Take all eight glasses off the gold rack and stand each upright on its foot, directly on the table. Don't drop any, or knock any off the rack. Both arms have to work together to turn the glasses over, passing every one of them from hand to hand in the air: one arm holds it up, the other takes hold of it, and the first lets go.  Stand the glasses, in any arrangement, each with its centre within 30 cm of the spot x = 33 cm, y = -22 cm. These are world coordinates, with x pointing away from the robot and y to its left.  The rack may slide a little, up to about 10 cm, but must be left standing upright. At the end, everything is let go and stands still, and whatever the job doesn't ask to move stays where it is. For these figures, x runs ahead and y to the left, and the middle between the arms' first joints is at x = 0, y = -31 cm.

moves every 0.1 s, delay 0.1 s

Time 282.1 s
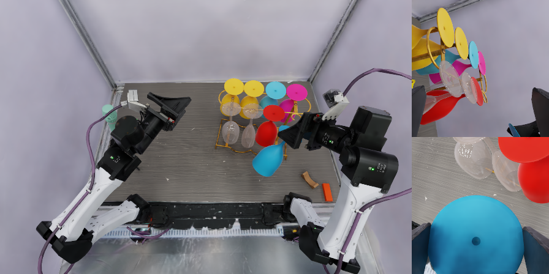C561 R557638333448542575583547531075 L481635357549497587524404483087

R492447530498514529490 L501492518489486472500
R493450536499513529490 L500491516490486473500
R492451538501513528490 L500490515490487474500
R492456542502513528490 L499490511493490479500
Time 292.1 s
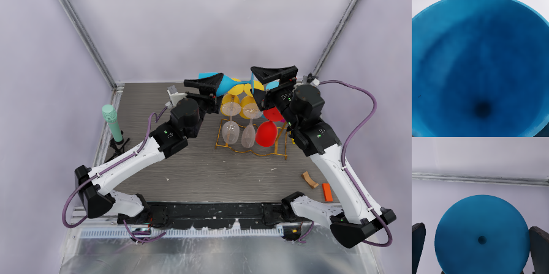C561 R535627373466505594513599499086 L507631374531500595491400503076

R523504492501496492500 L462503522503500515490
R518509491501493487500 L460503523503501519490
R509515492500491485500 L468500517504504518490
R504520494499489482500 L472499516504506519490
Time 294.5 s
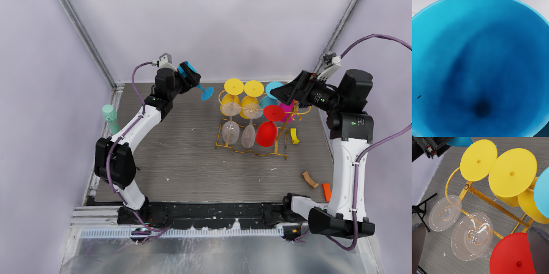C561 R556635367439523575574549545087 L481672419532525591581442488076

R505521489501489482500 L515524518510502520490
R504522488501488482500 L515524519510502520490
R504521489500489483500 L513518518511502518490
R504523489501489482500 L514518520511502519490
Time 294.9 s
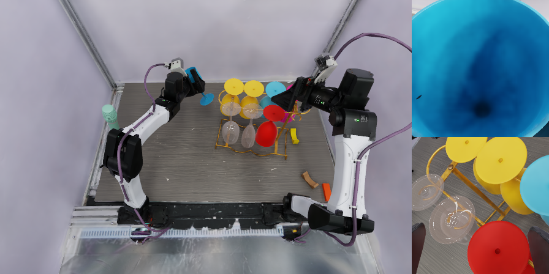C561 R558638365437530572577533554087 L485685423531530590590459483076

R503525488500489482500 L515517521511502519490
R502525487500489483500 L515513520512501518490
R501525487500489484500 L516516520511501518490
R501526487500490484500 L515520520511501519490
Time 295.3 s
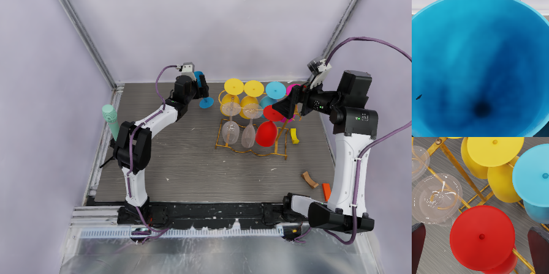C561 R559642363436536568577520561087 L488695427529532590594474479076

R501525488499491485500 L514515520510501517490
R500524488498493487500 L513518520510501515490
R499523488497494490500 L511518519509501513490
R499521489496495492500 L510512517509500510490
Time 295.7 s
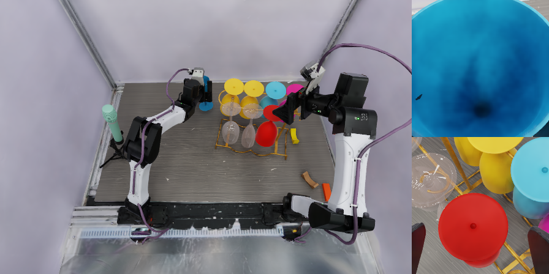C561 R559646362437541566574507567087 L491706432526534590597491476076

R499519489495497495500 L509511515508500507490
R499516491494498497500 L508506513508500504490
R499515491494498498500 L508502512508500502490
R498513491494498499500 L507499511508499501490
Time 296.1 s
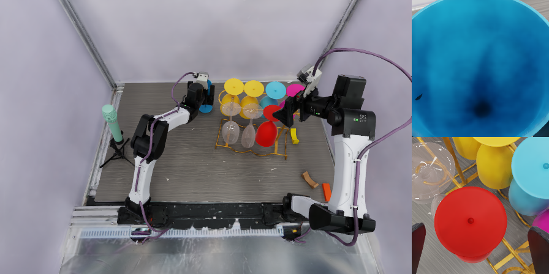C561 R559647361438543565573502568087 L492715436525535590597499474076

R498513491493498499500 L506494508508499500490
R498513491493499500500 L505497506506499500490
R498512492493499500500 L505500504505499500490
R498509495495499500500 L505503504504499500490
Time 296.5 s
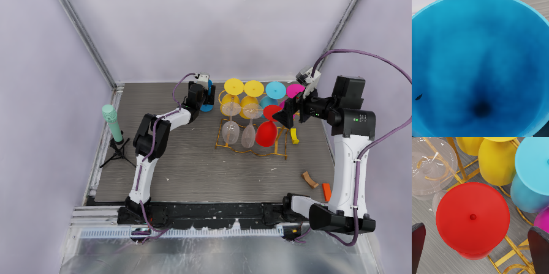C561 R559649360437545563572503569087 L493716438525532592597499474076

R499505497 L505505503503499500490
R500502499 L504507502
L504509501
L503511500
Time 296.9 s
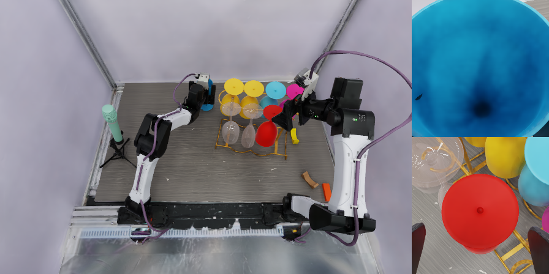C561 R559651359437547562572505570087 L494716439525529592597499474076

R500500502 L503510499
R500499502 L503510498
R500499502 L503510497
R500499502 L502510497
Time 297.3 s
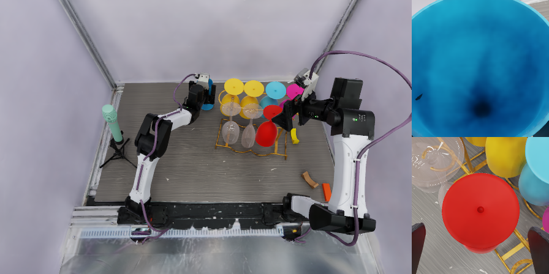C561 R559651359437547561572505570087 L494716440525528593597499474076

R500500502 L502510497
R500500502 L502510497
R500499502 L502510497
R500499502 L501510497
L501509497
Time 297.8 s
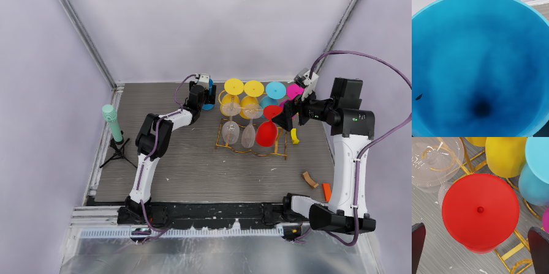C561 R559651359437547561572505570087 L494716440523527593597500476076

L500509497
L500509497
L500509497
L499509497
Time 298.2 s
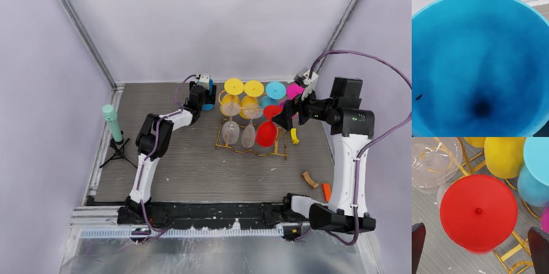C561 R559651359437547562572505570087 L494716440523527594597500476076

L499509497
L499509497
L499509497
L499508497
L499508497
L499508497
R499501503501501500500 L499508497498501501514
R499502507 L499508497498501501512
R496507510502502500500 L499508497498500501510
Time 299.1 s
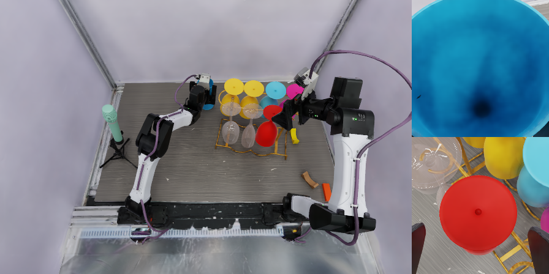C561 R559651360437547562572505570087 L494718439523529593597501475081

R495512511 L501491503
R496510509 L504468509508500496500
R496506508 L505459511510500495500
R497503507502502500500 L505460511510500495500
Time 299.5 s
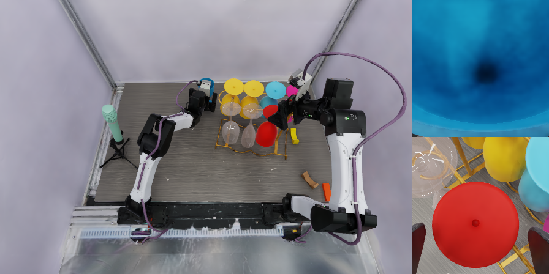C561 R557655362437547561572505570087 L493729436522538590597503475086

R496504505 L504461510510500495500
R497505503 L504464509509500496500
R497504503 L502472506506500497500
R496505503 L501479504504500498500
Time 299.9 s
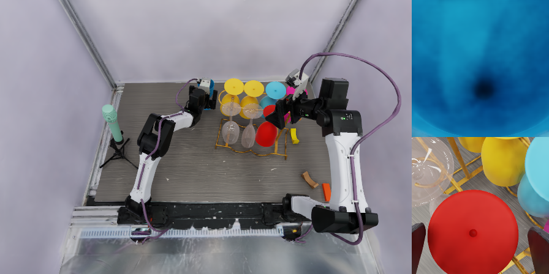C561 R555657364437547562572505569087 L494723438523532592597501475086

R497503502 L500490501
R498503500501501500500
R498502499501500500500 L499508498
R499502498 L498510498
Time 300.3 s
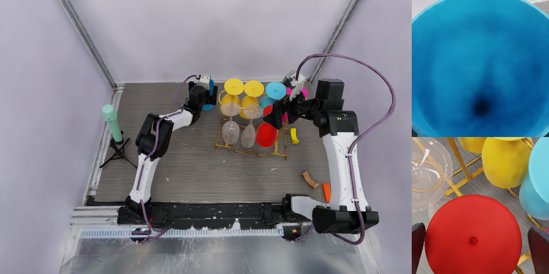C561 R554659365437548562572505569087 L495716440524527593597500475086

R499500498 L499510498
R500499498 L499510498
R500498498 L499510498
R500498498 L499510498
R500499498 L499510498
R500499498 L499509498
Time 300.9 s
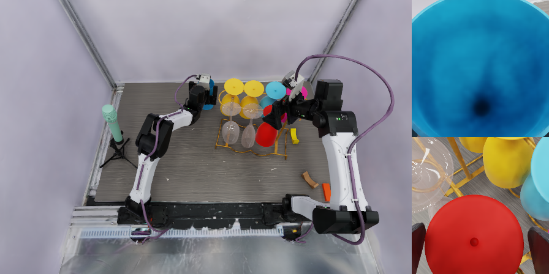C561 R554659365437548561572505570087 L495717440524527593597500475086

L499509498
L499508498
L500507499
L500507499
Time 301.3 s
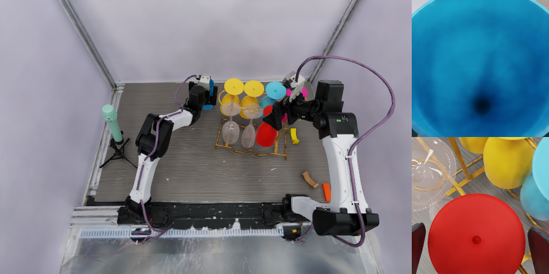C561 R554659364437547562572504570087 L494717439524528593597500475086

L499506499
L499506499
L499506499
L499505499
L500504500
L500503500
L500503500
